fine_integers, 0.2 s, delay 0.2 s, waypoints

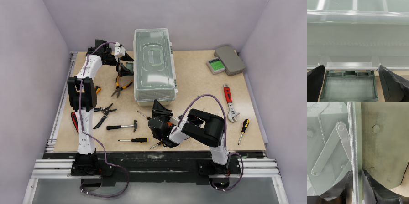R 310 -11 107, 98 -16 -11, -11 2 -99, 14. L 525 127 150, 6 -97 -23, -100 -5 -6, 87. Camera -161 15 972, 48 -1 -88, -1 -100 0
31021,-1139,10739,-11989,14163,-12613,1398,52460,12738,15028,13958,-13901,11745,8717

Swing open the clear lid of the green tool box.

31021,-1345,10517,-12025,14221,-12860,16,52667,12574,15951,13681,-14193,12020,8783
